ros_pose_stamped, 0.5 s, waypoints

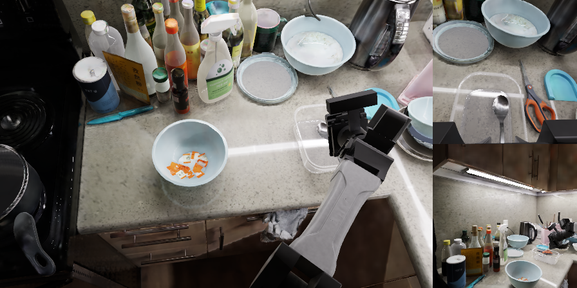R 607 -205 101, 78 16 -60, 35 -91 21, 31. Camera 151 1 778, 48 10 -87, 24 -97 1
pose: {position: {x: 0.6075, y: -0.2053, z: 0.1014}, orientation: {x: 0.868, y: 0.211, z: 0.448, w: 0.014}}
gripper: {position: 0.0311}

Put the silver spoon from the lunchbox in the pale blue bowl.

pose: {position: {x: 0.6132, y: -0.2114, z: 0.0836}, orientation: {x: 0.877, y: 0.186, z: 0.443, w: 0.022}}
gripper: {position: 0.0309}
